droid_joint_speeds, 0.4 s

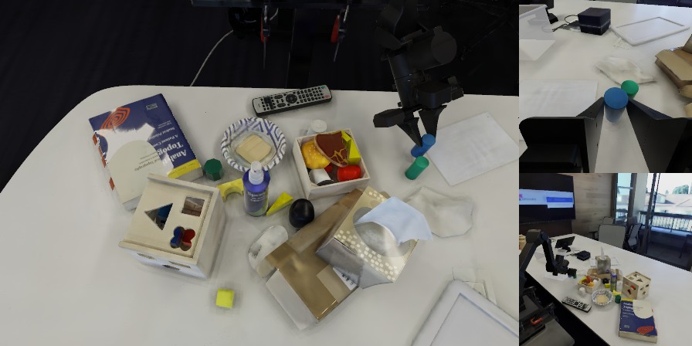R joints 30 145 60 49 3 6, 450 251 79, 73 36 -58, 41 -91 -4, 25. Camera 848 -110 693, -45 0 -89, -1 100 0

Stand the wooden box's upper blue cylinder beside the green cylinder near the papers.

[0.01, 0.06, 0.01, 0.07, 0.00, -0.03, 1.00]
